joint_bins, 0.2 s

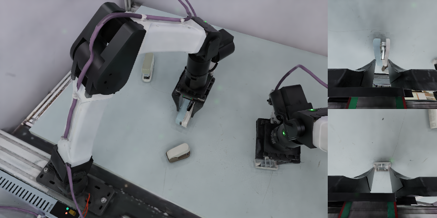R joints 36 101 61 -31 6 16, 282 -112 34, 32 11 -94, 33 -95 0, 48. L joints -26 119 90 -61 -4 -27, 320 139 52, 3 4 -100, 3 -100 -4, 37. Camera -120 -2 704, 52 25 -82, 44 -90 0

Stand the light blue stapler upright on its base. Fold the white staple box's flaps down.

128 129 127 130 128 128 146 123 124 127 136 112 146 81
